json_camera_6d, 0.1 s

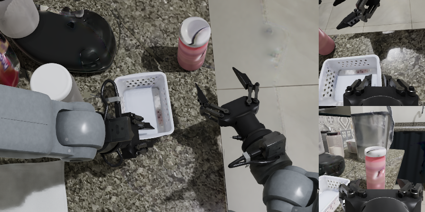R 121 -62 1047, -40 -73 55, 91 -39 13, 89. L -16 65 1070, 46 5 89, 13 98 -13, 29. Camera 1072, 0 -32 -95
{"right": {"position": [0.121, -0.062, 1.047], "rotation": [-0.118, -0.556, -0.823, 0.910, -0.392, 0.134], "gripper": 0.089}, "left": {"position": [-0.016, 0.065, 1.070], "rotation": [0.878, -0.178, -0.445, 0.134, 0.983, -0.127], "gripper": 0.029}}

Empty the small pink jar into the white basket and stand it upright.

{"right": {"position": [0.108, -0.078, 1.059], "rotation": [-0.120, -0.563, -0.818, 0.910, -0.391, 0.136], "gripper": 0.089}, "left": {"position": [-0.016, 0.065, 1.070], "rotation": [0.878, -0.179, -0.444, 0.135, 0.982, -0.129], "gripper": 0.030}}
